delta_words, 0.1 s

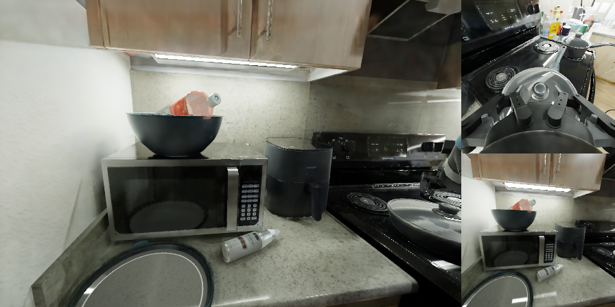R 623 204 479, 57 61 55, 69 0 -72, 66. Camera 417, 1 22 98, 100 -3 0

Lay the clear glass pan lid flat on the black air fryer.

R right 4 down 10 tipaway 1 cw 1 tipright 1
